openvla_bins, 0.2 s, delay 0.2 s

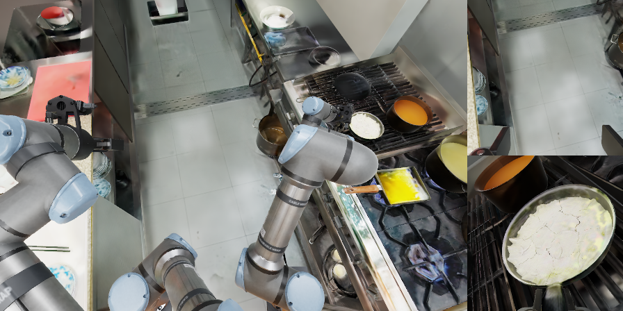R 538 -160 1142, 74 13 66, -14 99 -3, 22. L -359 -26 660, -1 0 100, 100 -2 1, 87. Camera 1006, 2 -46 -89

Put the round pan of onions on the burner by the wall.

128 128 128 128 128 128 0 128 128 128 128 128 128 253
